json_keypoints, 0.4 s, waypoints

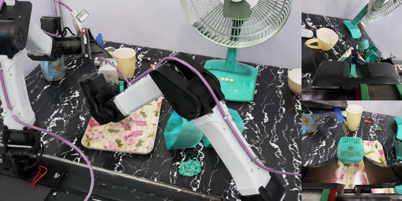R 310 189 67, 93 24 -27, 25 -97 2, 86. L 404 238 161, 61 -78 -14, -59 -56 59, 11. Camera -475 -183 714, 76 23 -61, 30 -95 0
{"right": {"points": [197.9, 160.4, 99.8, 296.5, 239.8, 65.9, 323.1, 137.6, 68.3]}, "left": {"points": [331.1, 332.2, 177.4, 395.0, 229.7, 170.0, 413.1, 246.9, 152.0]}}

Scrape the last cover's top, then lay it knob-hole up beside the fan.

{"right": {"points": [198.7, 162.5, 104.7, 298.3, 242.0, 73.3, 324.1, 139.0, 73.9]}, "left": {"points": [331.2, 332.2, 177.8, 397.9, 232.5, 167.6, 409.7, 243.6, 155.9]}}
